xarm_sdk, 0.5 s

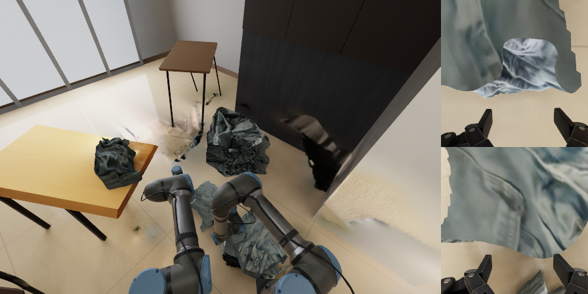R 526 5 88, 18 21 -96, 54 -84 -9, 87. L 738 300 77, -10 -13 -99, -80 60 0, 88. Camera -93 23 1515, 70 0 -72, 3 -100 3
right.set_servo_cartesian([526.0, 5.2, 88.3, -174.9, -15.0, 31.2])
right.set_gripper_position(847)
left.set_servo_cartesian([738.3, 299.9, 76.5, 180.0, -9.3, -126.5])
left.set_gripper_position(849)

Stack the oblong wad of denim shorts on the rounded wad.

right.set_servo_cartesian([530.4, 7.7, 69.6, -174.9, -14.9, 31.1])
right.set_gripper_position(850)
left.set_servo_cartesian([737.1, 296.2, 57.9, 179.8, -12.2, -126.5])
left.set_gripper_position(850)
